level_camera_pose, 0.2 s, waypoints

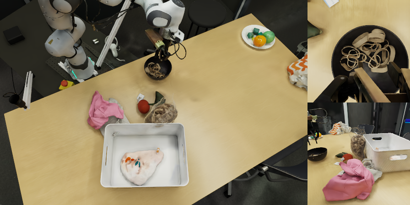R 30 963 765, -25 95 -18, -48 4 88, 45. Camera 1104, 0 90 44, 100 0 0
R508741441475595482452504588045

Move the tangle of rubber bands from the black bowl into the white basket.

R514742443468593483453500588086
